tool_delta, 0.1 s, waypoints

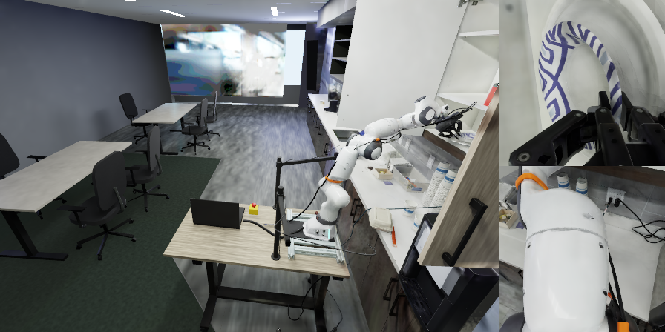R 1286 492 1359, 76 62 -20, -60 79 15, 14. Camera 1191, 0 46 89, 100 0 0

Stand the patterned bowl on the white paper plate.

R505505505499500500512
